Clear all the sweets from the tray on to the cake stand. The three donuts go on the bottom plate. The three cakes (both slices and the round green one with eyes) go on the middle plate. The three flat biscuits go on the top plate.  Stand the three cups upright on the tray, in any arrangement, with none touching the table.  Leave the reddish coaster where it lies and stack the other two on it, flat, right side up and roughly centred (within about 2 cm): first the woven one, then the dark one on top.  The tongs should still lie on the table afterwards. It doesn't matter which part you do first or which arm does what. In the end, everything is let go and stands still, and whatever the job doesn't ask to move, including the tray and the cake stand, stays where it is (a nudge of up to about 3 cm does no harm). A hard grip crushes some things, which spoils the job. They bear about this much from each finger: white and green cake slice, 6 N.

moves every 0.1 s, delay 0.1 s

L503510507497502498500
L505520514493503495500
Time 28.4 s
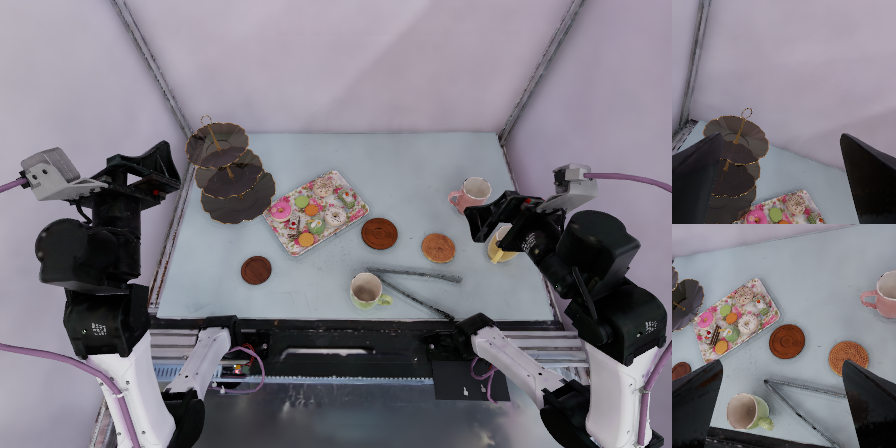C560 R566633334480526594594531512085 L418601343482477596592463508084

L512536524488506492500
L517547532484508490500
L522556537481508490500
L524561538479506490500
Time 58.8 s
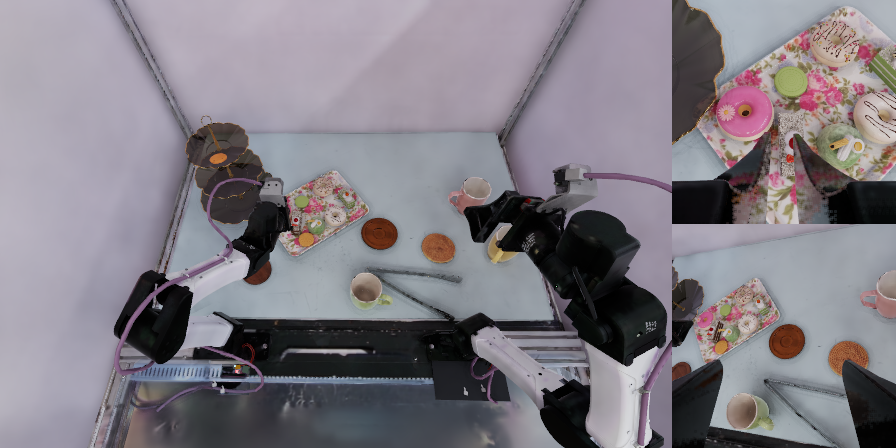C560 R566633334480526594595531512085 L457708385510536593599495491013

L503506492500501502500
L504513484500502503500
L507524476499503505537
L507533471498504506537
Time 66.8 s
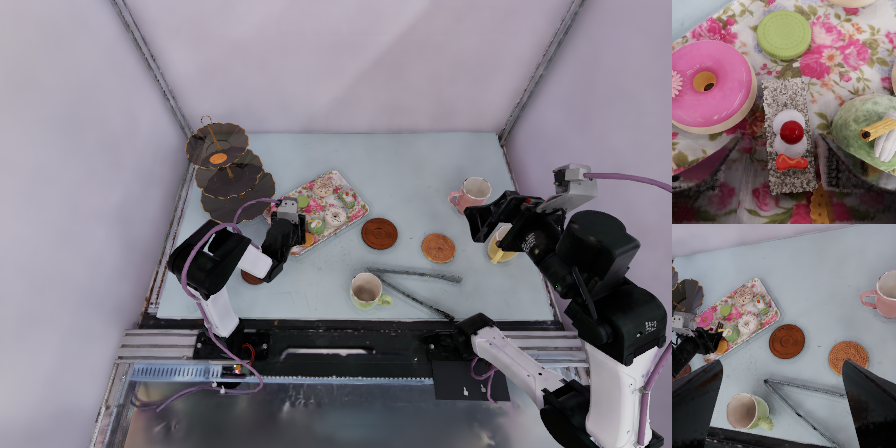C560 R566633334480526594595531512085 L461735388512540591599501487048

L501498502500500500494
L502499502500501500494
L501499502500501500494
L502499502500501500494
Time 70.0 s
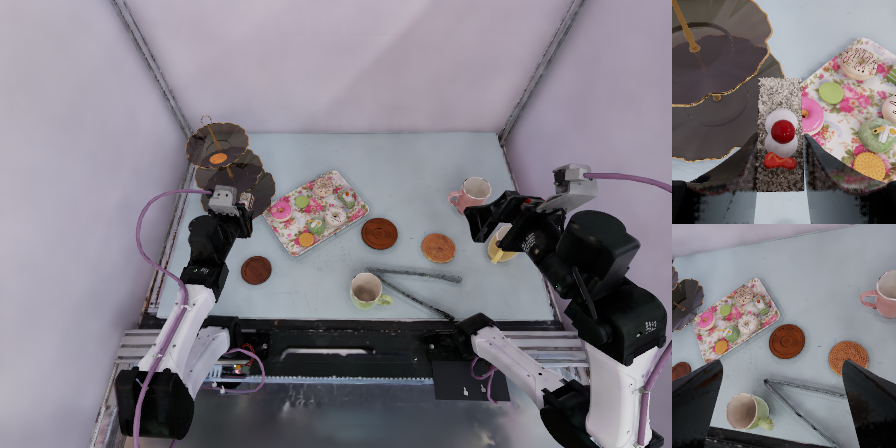C560 R566633334480526594595531512085 L433692374516521596599498484027

L470500489498507502500
L474493494500509501500
L473487500501509501500
L485487501502509501500
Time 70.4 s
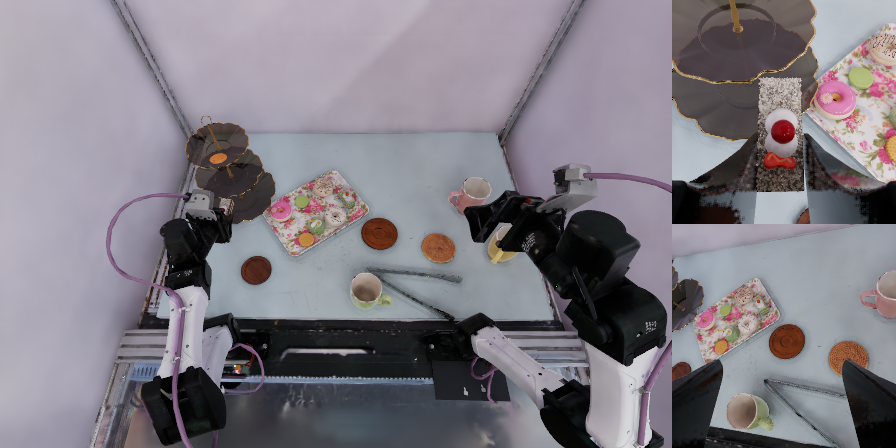C560 R566633334480526594595531512085 L418692372513524596599499487027

L486489505502510501500
L483494507502509500500
L472490511503507500500
L476490509504505500500
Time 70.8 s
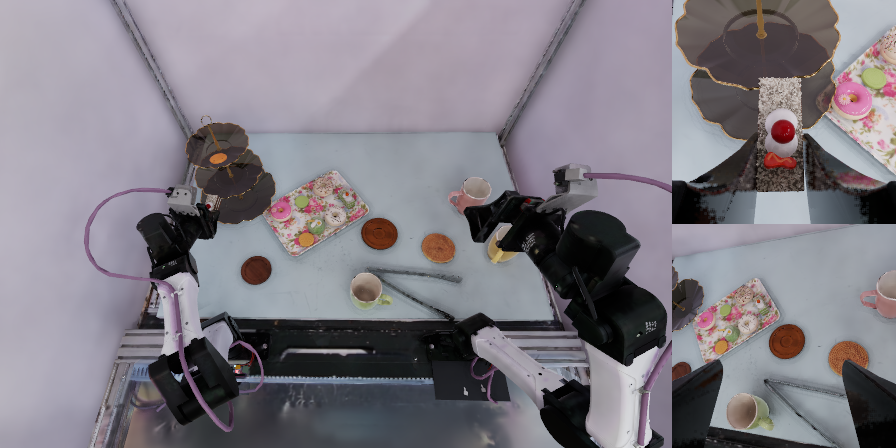C560 R566633334480526594595531512085 L409691374516526595599498484027

L483490513505507501500
L489489516506507502500
L487491518506506502500
L487492516505504502500
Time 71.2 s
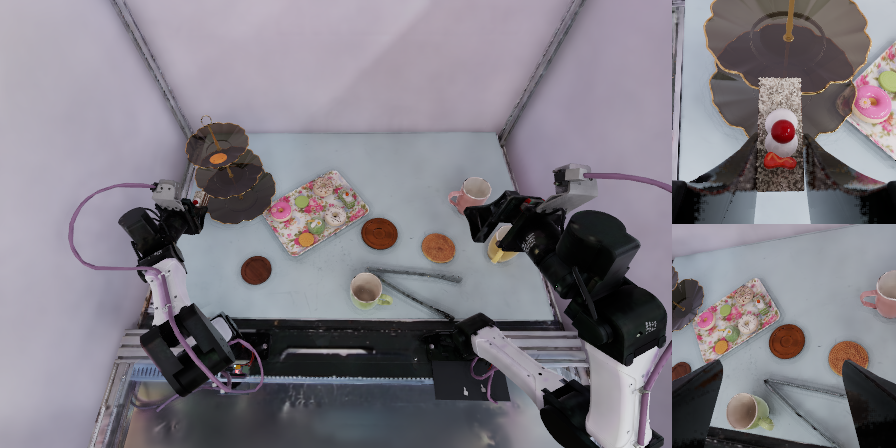C560 R566633334480526594595531512085 L401692378518526595598496483027

L491491512506504502500
L496490512506504502500
L500491511505504502500
L502493511504503502500
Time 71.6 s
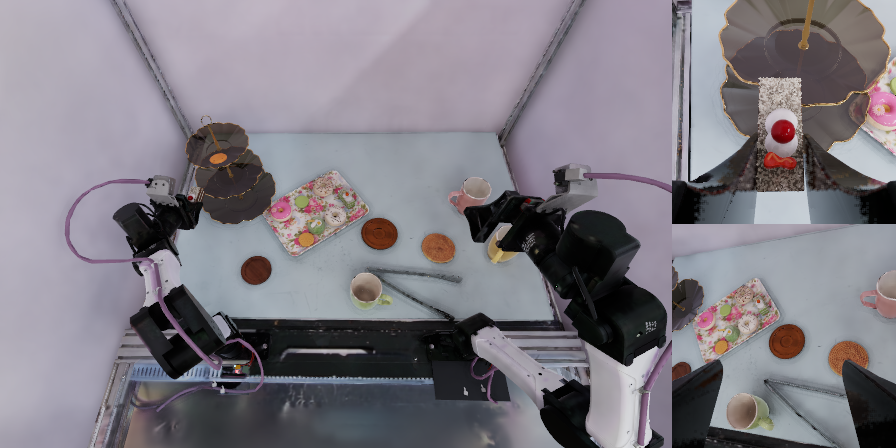C560 R566633334480526594595531512085 L397692381519524595598496482027

L503493511504503501500
L503493511504502501500
L504494512503502501500
L504494511503502501500
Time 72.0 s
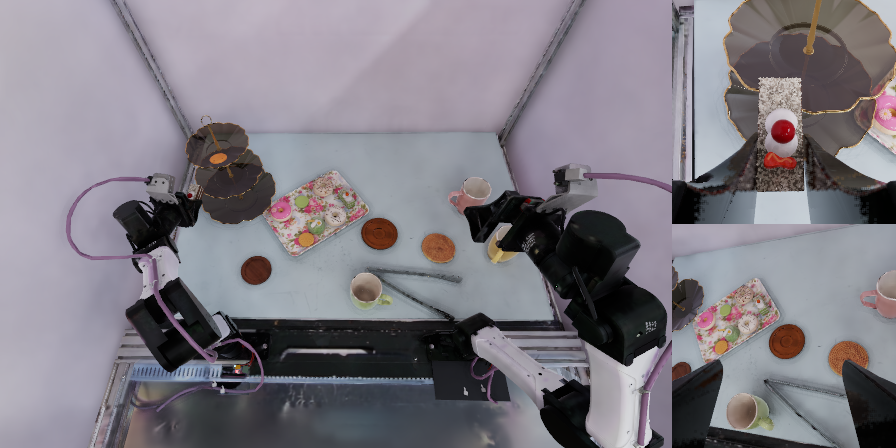C560 R566633334480526594595531512085 L397693384519523595598497481027

L502493508503501500500
L501493505
L502494503
L502494503
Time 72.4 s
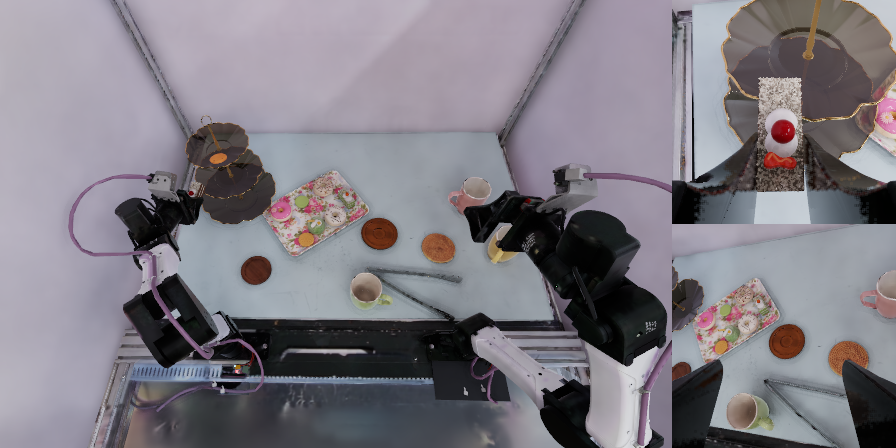C560 R566633334480526594595531512085 L397693385520523595598498480027

L502494502
L503495502
L503495502
L503495502
L503495502
L503495502
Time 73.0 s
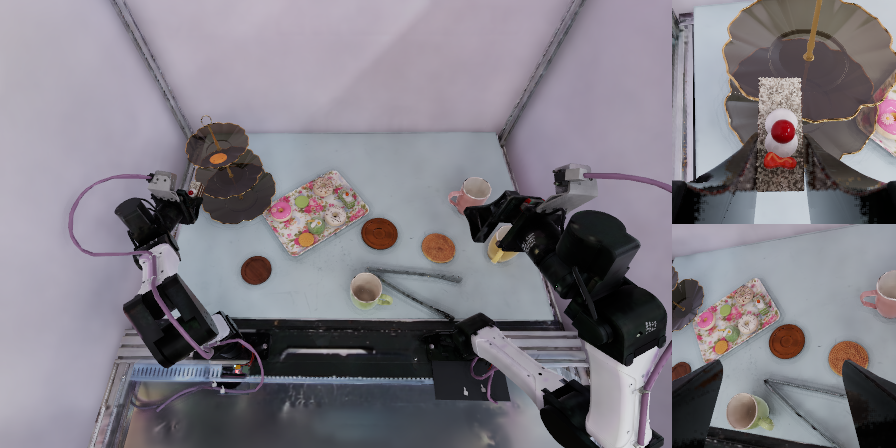C560 R566633334480526594595531512085 L397692385520522595598498480027

L502496502
L502496501
L501497501
hold
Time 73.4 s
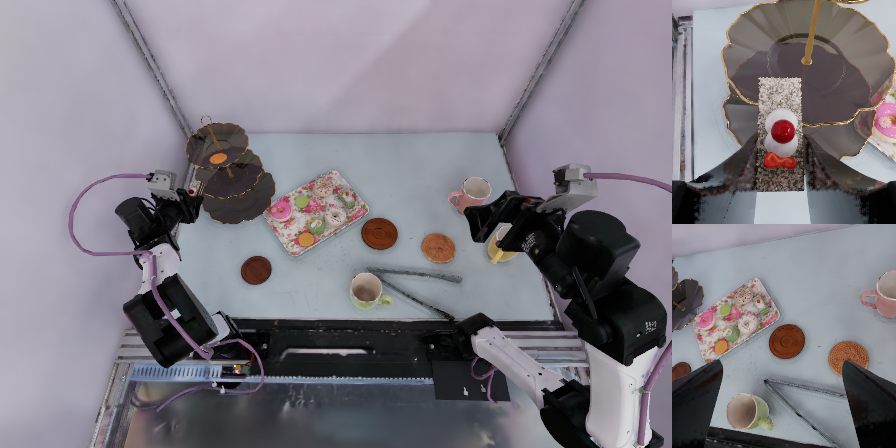C560 R566633334480526594595531512085 L397692386520521596598498480027

hold
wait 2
L503498509
L506498518
L508500528
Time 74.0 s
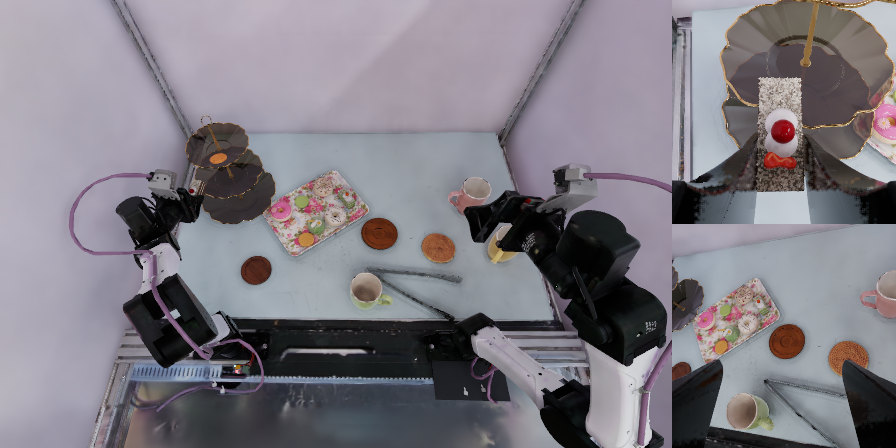C560 R566633334480526594595531512085 L398691387521521596598498479027

L507503533
L504506532
L502506530
L499507523501497501500
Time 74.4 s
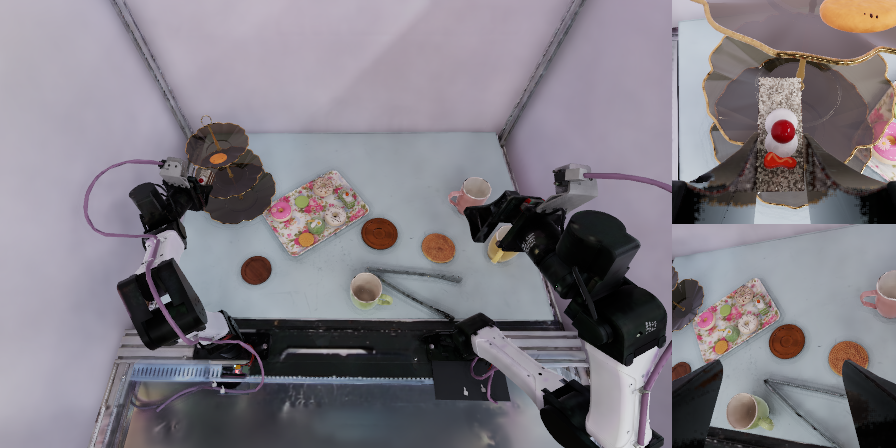C560 R566633334480526594595531512085 L402693397523522595597497477027

L498509518501497501500
L497511510501497501500
L497512505
L497511502
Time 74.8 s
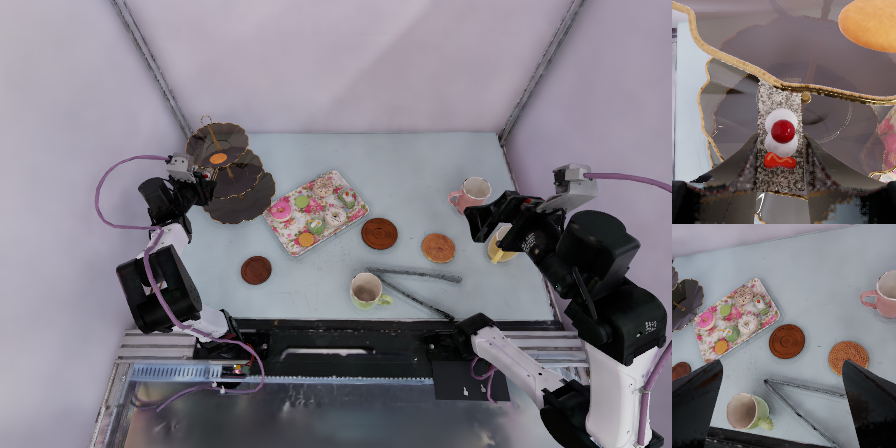C560 R566633334480526594595531512085 L402696402521522595598498479027

L498512500
L500514498499500500514
L501515496498500499512
L502515495498500499510
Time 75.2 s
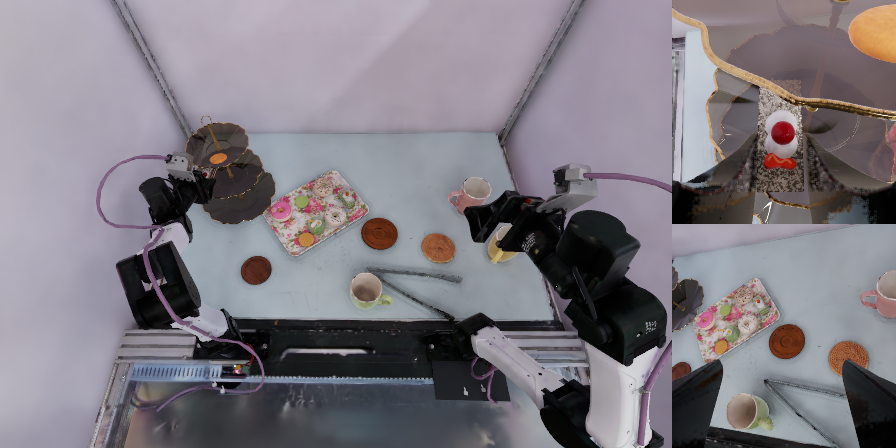C560 R566633334480526594595531512085 L401695404520519596598500480034

L502515494497500499500
L502517494496500498500
L502517493496500498500
L503511493498500499500
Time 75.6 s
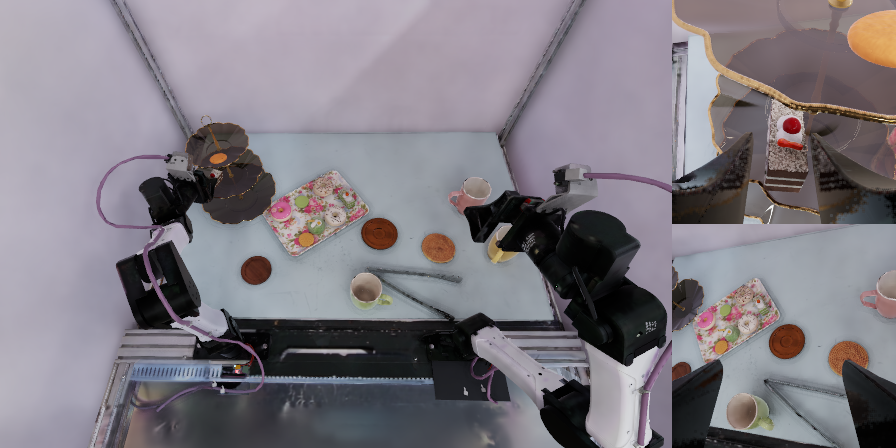C560 R566633334480526594595531512085 L401694404520518596598501480039

L503504492499500500500
L500501481
L497498470
L494495452
L491496440
L503503435494503499523
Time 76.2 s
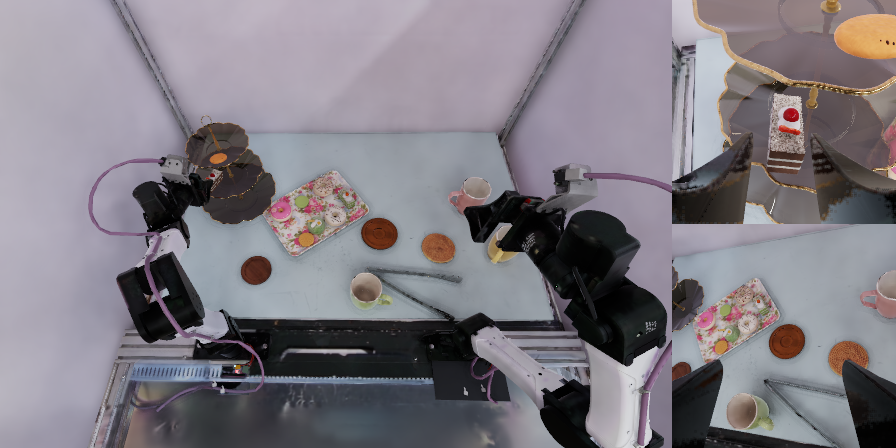C560 R566633334480526594595531512085 L399690397518515597598502482039

L518511436490506498523
L546523456484509498517
L565533473478511498500
L577541488474511499500
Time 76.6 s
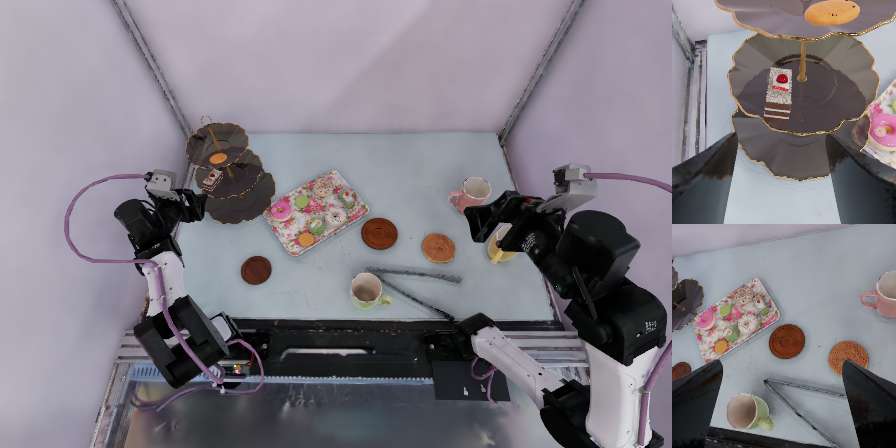C560 R566633334480526594595531512085 L403683382519516597598505480062

L574546493470509501500
L563539499470504504500
L555531507472502507500
L548536517471498508500
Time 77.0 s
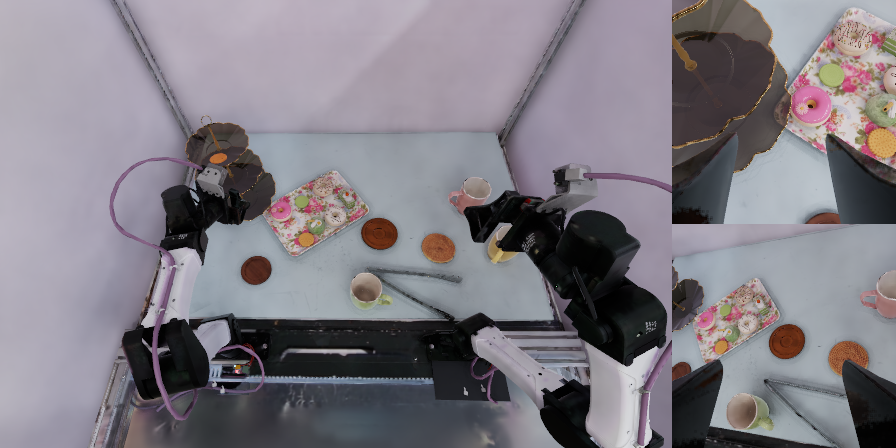C560 R566633334480526594595531512085 L431690383535537586593499462062

L543545522469495508500
L537552524469492509500
L533554525471490510500
L528556522475490511500
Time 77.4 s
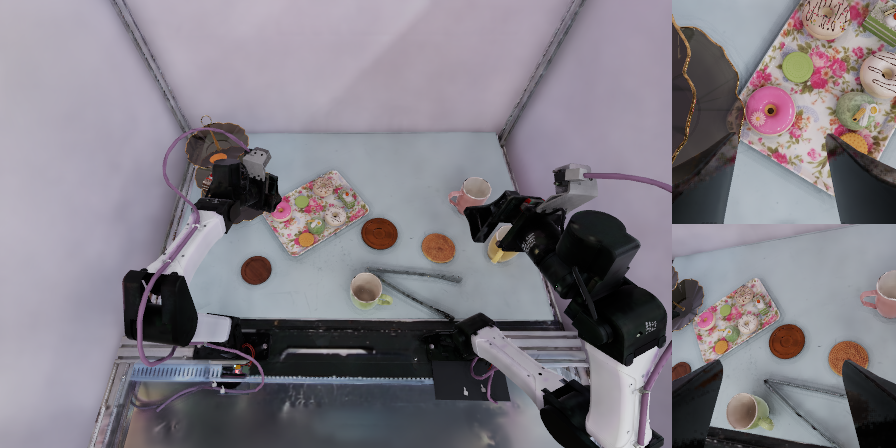C560 R566633334480526594595531512085 L449701393534560572592496460062

L524556520479490511500
L516552515483491510500
L511547513487493508500
L504536509491494506500
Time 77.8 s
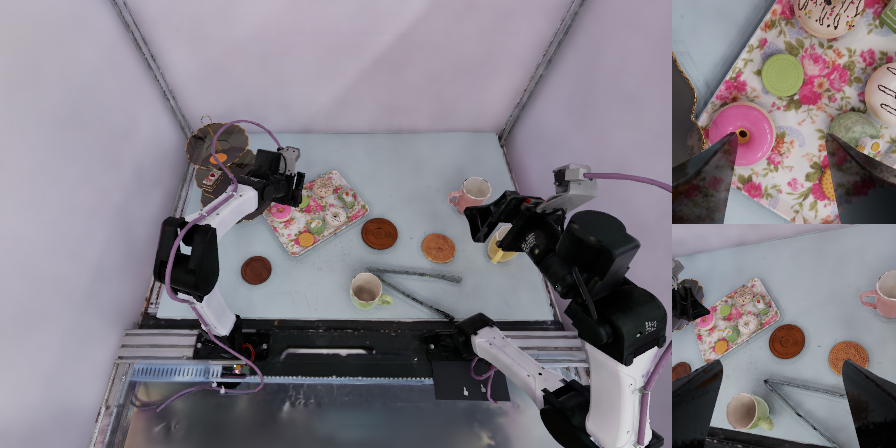C560 R566633334480526594595531512085 L460717401525576560594497465062

L500528507494496504500
L497516503497497503500
L497508501498498502500
L497503500
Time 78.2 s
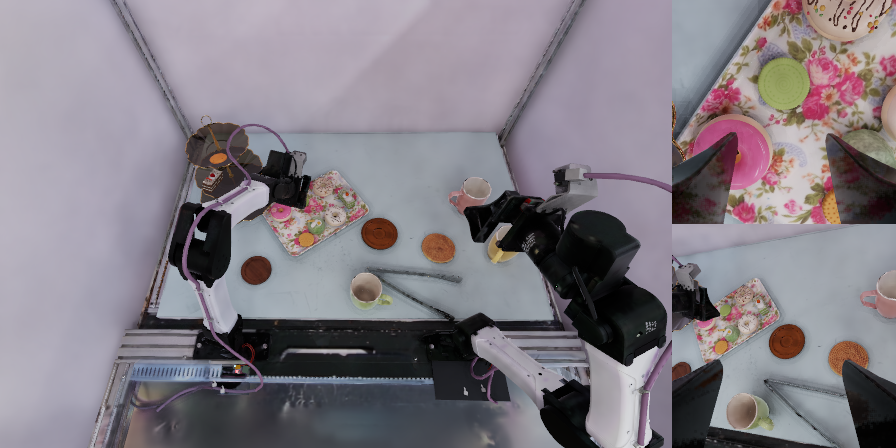C560 R566633334480526594595531512085 L461725403520580556595499468062

L498502500
L498503499
L498504498
L498504498
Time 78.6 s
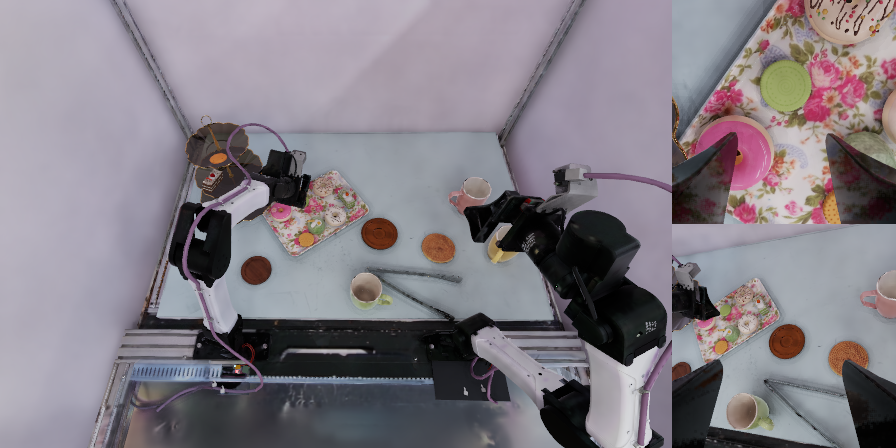C560 R566633334480526594595531512085 L461724404519580557595499469062

L498504498
L499504498
L499504498
L499504498
L499503498
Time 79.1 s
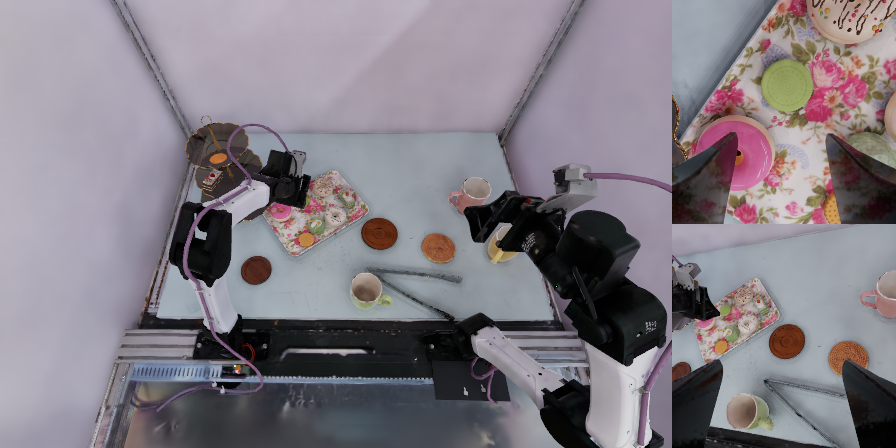C560 R566633334480526594595531512085 L461725404519580557595499469062

L499502498
L499502498
L499502498
L499502498
L499502498
L499502498
L499502498
L499502498
L499502498
L499502498
L499502498
L499502498
L499502498
L503510504
L507517509
L507517510
L508514513
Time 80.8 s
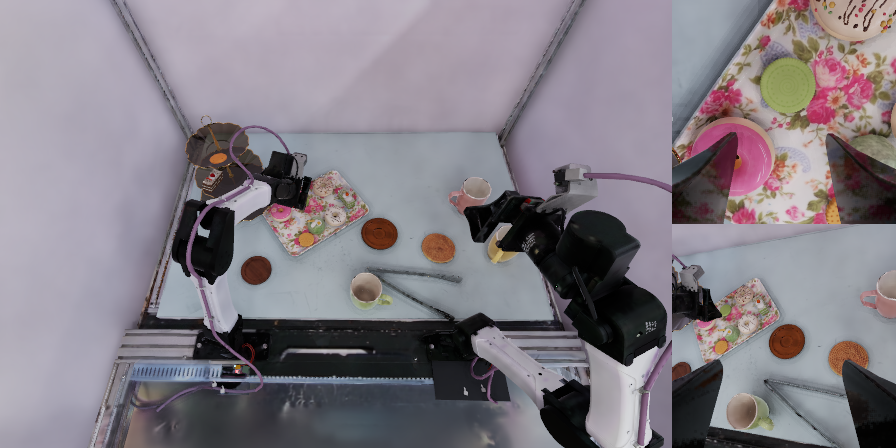C560 R566633334480526594595531512085 L461729404518582554595500469062

L508506516504500498500
L508505517505500498500
L507507515504500498500
L506504511503500499500
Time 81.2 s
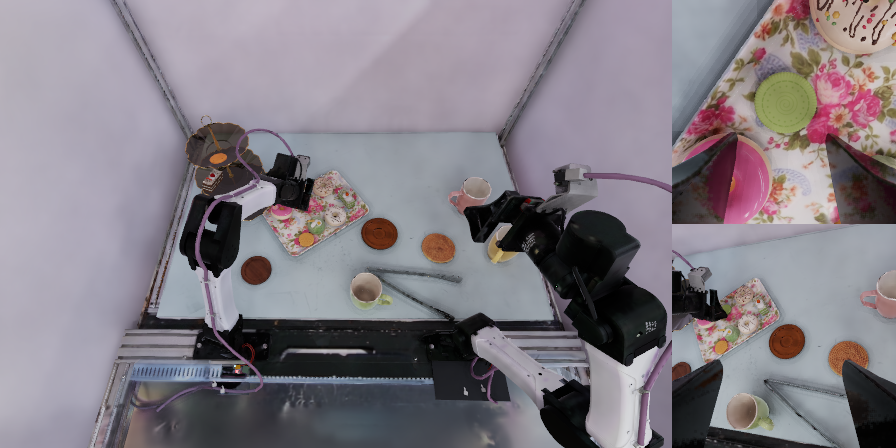C560 R566633334480526594595531512085 L463733407518582554595500469062

L505503509
L504502509
L504504510
L504504510
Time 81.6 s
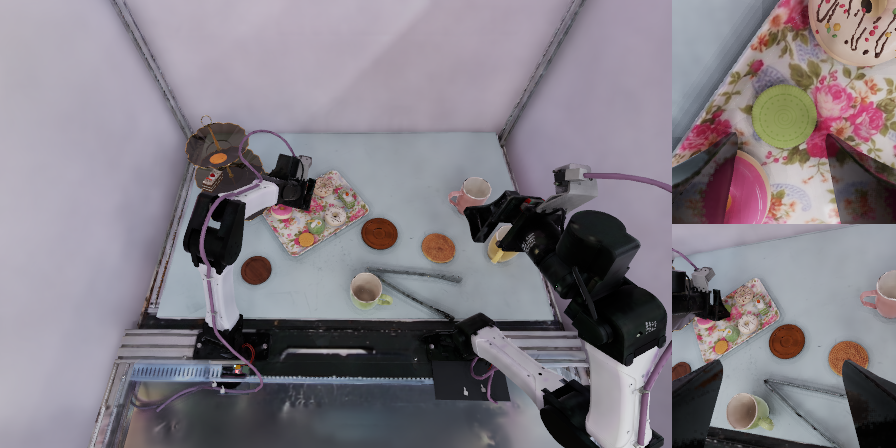C560 R566633334480526594595531512085 L463735408518582555595500469062

L504503509
L503501508
L503501507
L502501505
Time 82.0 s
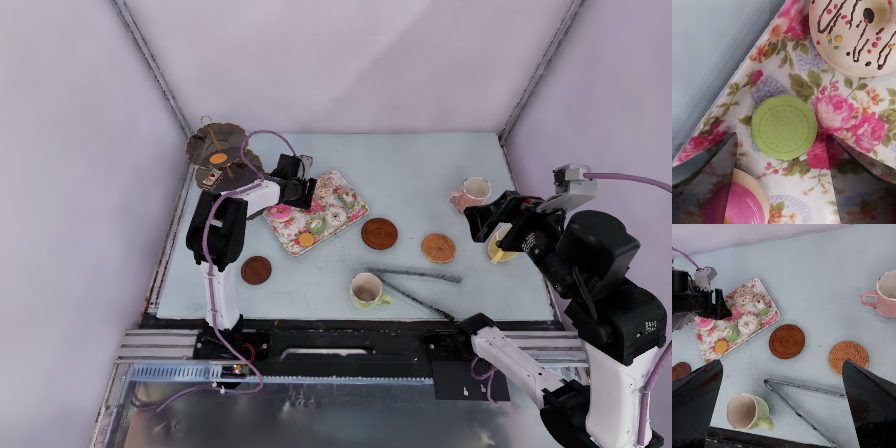C560 R566633334480526594595531512085 L464736410518581555595500469062

L502501505
L502501504
L502501504
L502501503
L502501503
L501501503
L501501502
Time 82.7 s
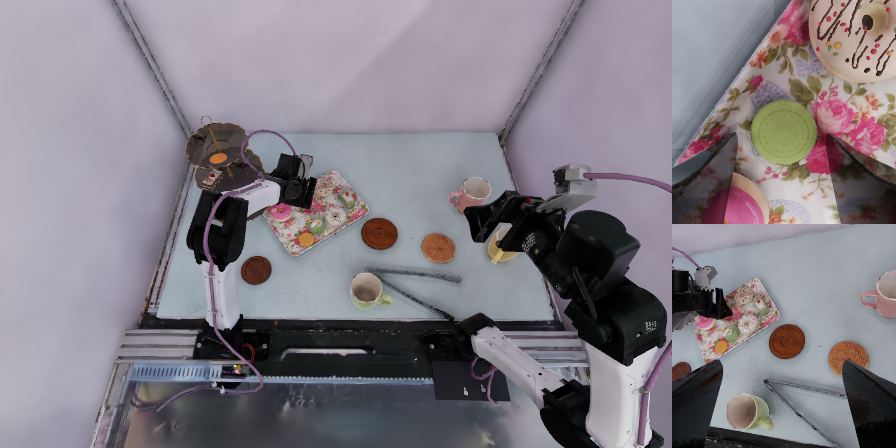C560 R566633334480526594595531512085 L464736411518581556595500469062

L501501502
L501501502
L501501502
hold
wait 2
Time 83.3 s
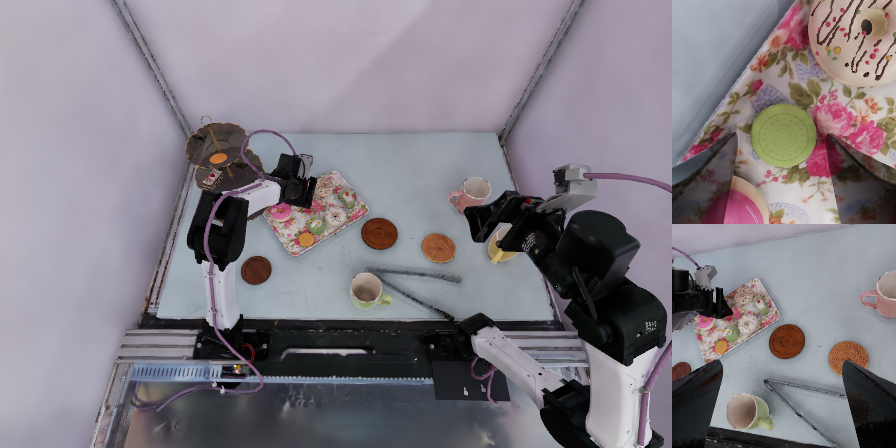C560 R566633334480526594595531512085 L464736411518580556595500470062

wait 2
L500500499
L500499499
L500499499500500500495
L500499499500500500495
L500499499500500500494
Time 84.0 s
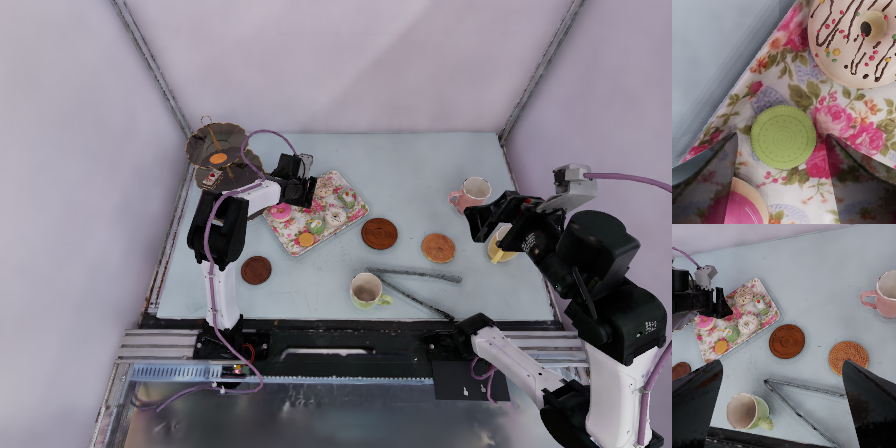C560 R566633334480526594595531512085 L465736411519580557595500469060

L499499499500500500494
L498499499500500500495
L498499499500500500494
L498499499500500500494
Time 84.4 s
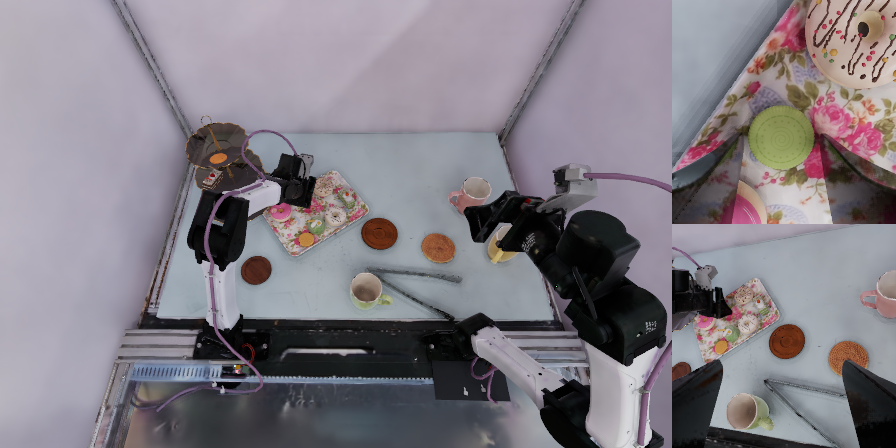C560 R566633334480526594595531512085 L465736411519580557595500469052

L498499499499500500494
L498499499499500500494
L498499499500500500494
L498499499499500500494
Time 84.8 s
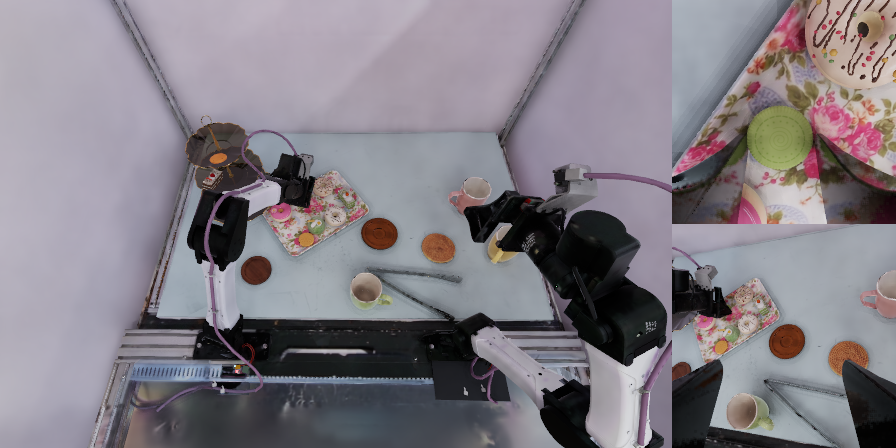C560 R566633334480526594595531512085 L465736411519580557595499469046

L498499499499500500495
L498499499499500500495
L499490502502500499507
L500481505504500499500
L501473505505500498500
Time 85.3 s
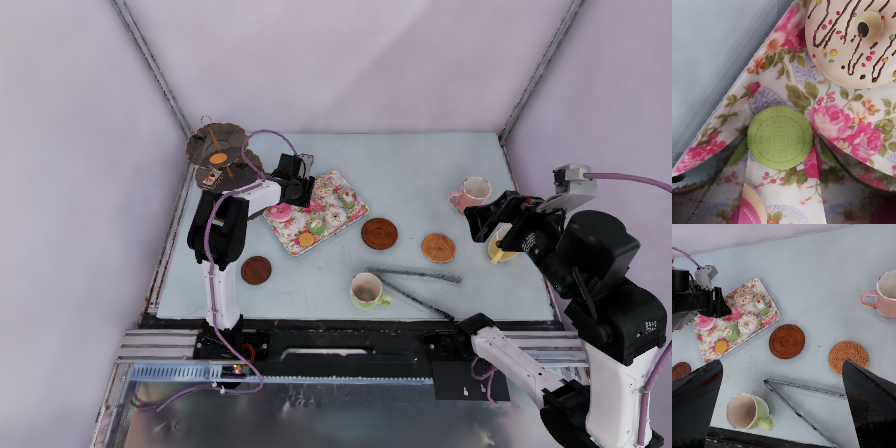C560 R566633334480526594595531512085 L465736411519580557595499469045

L501464505506500498500
L499449503506500498500
L498434502506500498500
L492416498508500497500
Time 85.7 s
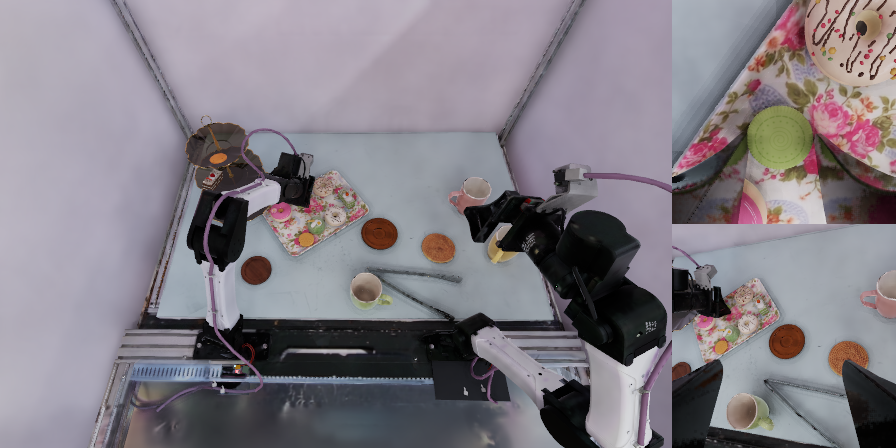C560 R566633334480526594595531512085 L465734411519581556595499469045

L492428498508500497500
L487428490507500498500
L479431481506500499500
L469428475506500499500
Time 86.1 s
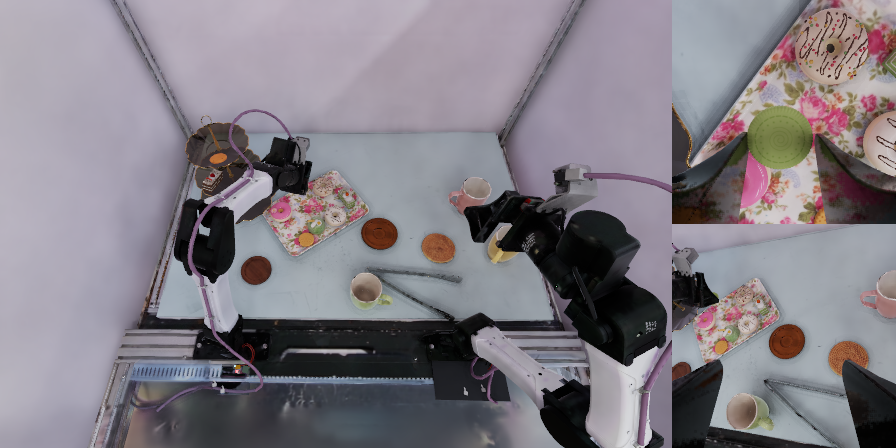C560 R566633334480526594595531512085 L464716411520576561595499469044

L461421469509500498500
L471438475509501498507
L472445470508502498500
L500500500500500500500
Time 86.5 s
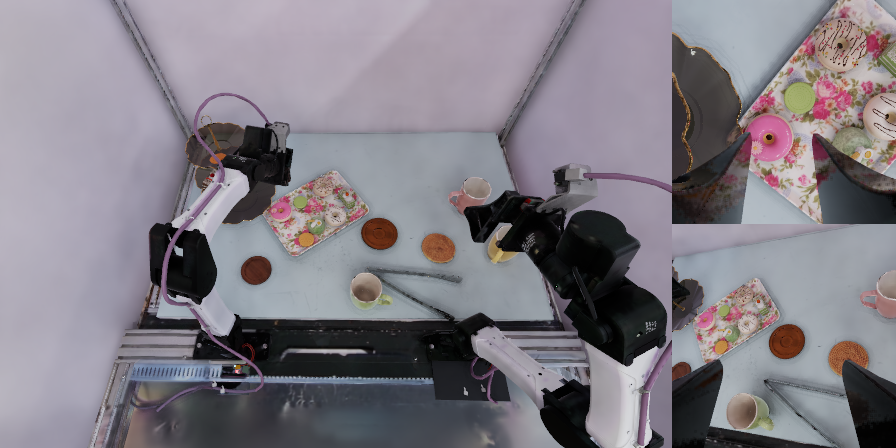C560 R566633334480526594595531512085 L454694406519570569596500473041

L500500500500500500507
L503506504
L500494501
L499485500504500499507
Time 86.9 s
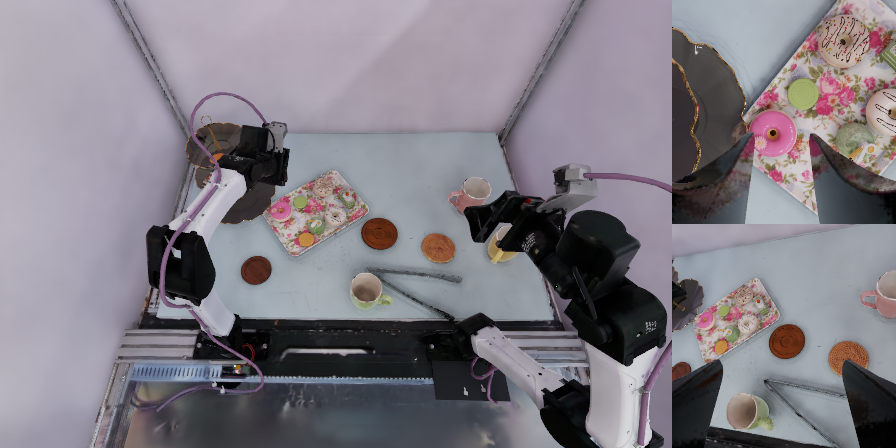C560 R566633334480526594595531512085 L453696405519571568596500472037

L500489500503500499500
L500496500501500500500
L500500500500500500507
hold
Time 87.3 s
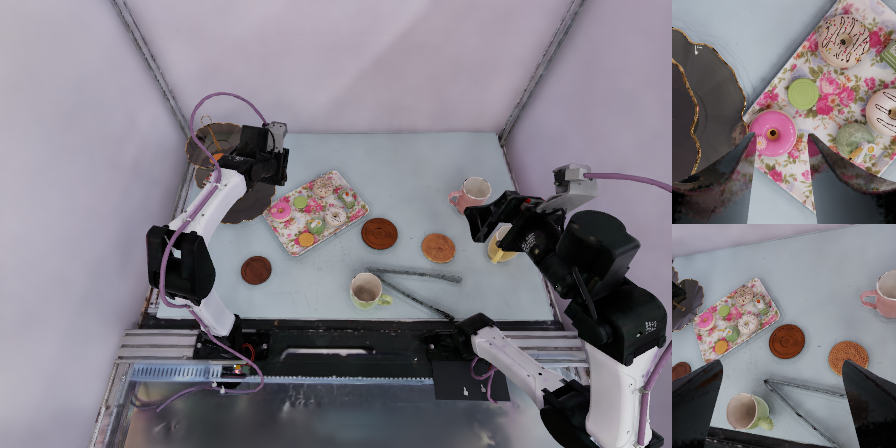C560 R566633334480526594595531512085 L453696405519571568596500472034

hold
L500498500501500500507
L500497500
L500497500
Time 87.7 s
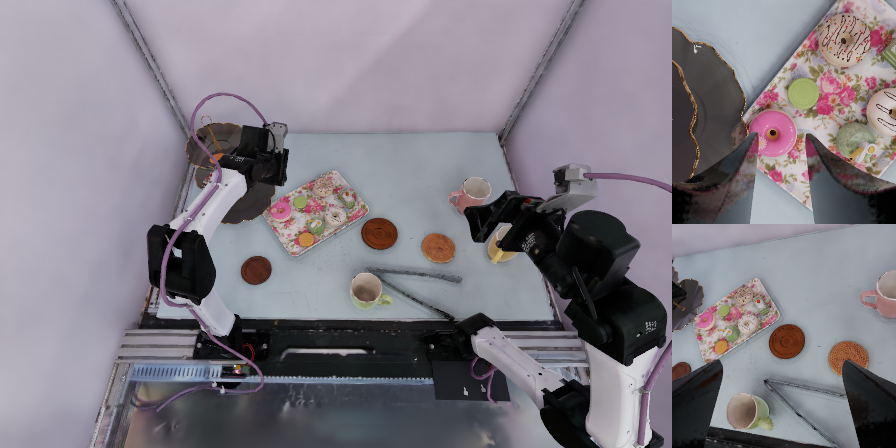C560 R566633334480526594595531512085 L453696405519572567596500472031

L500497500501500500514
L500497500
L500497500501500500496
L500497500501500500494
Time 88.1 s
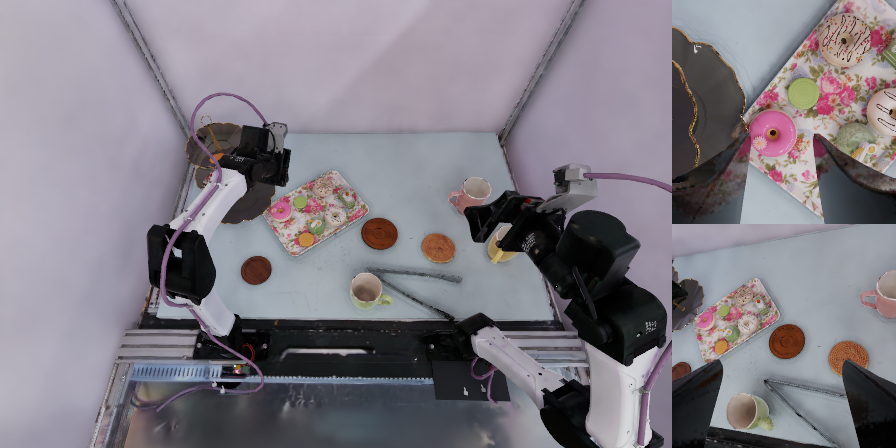C560 R566633334480526594595531512085 L453696405519572567596500472041

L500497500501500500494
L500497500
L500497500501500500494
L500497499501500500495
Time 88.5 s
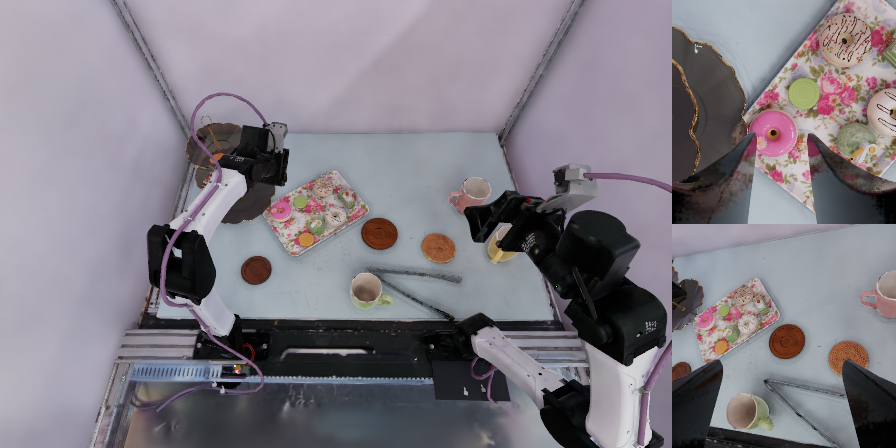C560 R566633334480526594595531512085 L453696405519572567596501472034

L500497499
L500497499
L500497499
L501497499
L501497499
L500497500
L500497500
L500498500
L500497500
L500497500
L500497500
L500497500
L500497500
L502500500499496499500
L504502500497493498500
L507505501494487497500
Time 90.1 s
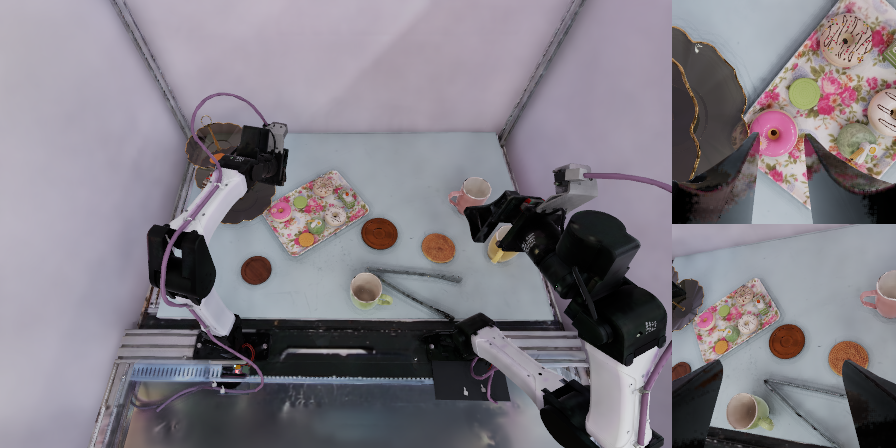C560 R566633334480526594595531512085 L453696405518572567596501473030

L508508501492482496500
L509513503490477496500
L508520501488474496500
L507523500487471496500
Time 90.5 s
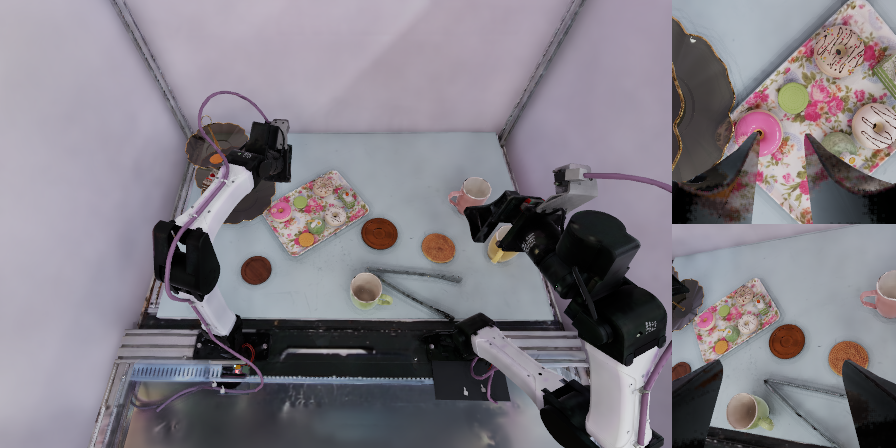C560 R566633334480526594595531512085 L457696406511573567599497487030

L506522499488470497500
L504521499489469497500
L504521499490468498500
L503521499491468499500
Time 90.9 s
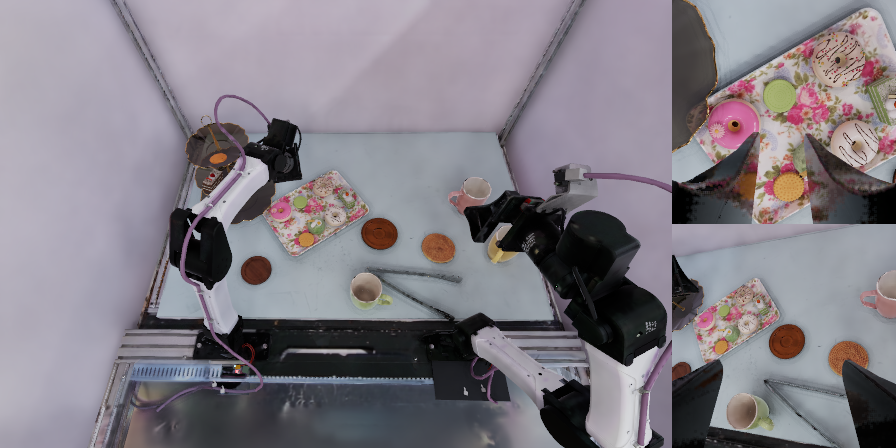C560 R566633334480526594595531512085 L461700408499579561599492512030

L503522499491467500500
L502524498492467501533
L501525498492467502533
L500527496492467503523
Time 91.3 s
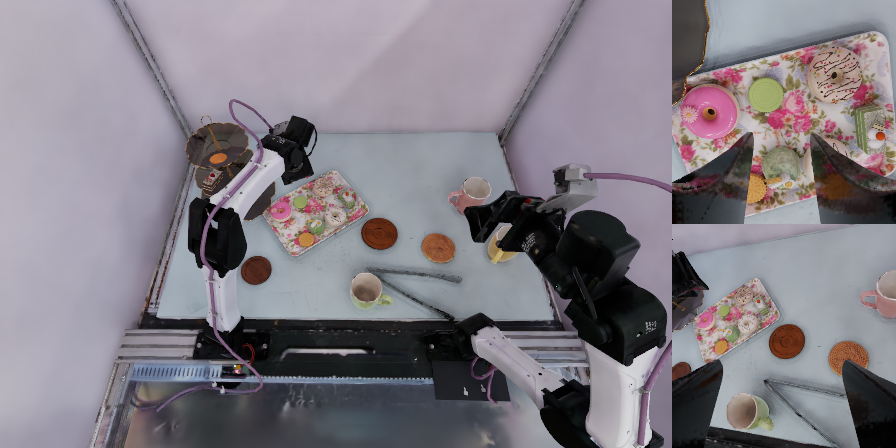C560 R566633334480526594595531512085 L465704410485582555592491538050

L500528495493467504500
L500531493493467505500
L499532490494467507500
L498534488495468509500
